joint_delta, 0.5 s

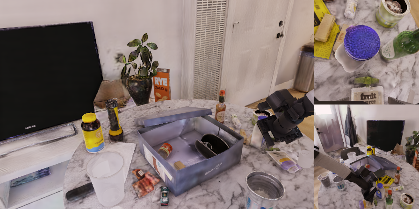R joints -19 109 56 -3 20 7, 351 -179 61, 36 -49 -79, -58 -78 21, 72. Camera 181 599 586, 66 -60 -45, -69 -72 -4

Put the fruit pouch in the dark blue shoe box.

R487562488591477485499
